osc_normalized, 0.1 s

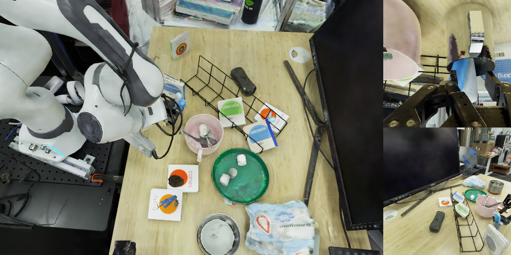R 360 92 108, 38 61 -69, -84 54 1, 41. Camera 456 -337 797, -3 46 -89, 100 7 0

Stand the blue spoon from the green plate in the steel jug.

[-0.020, -0.031, 0.073, -0.066, 0.045, 0.002, 0.08]
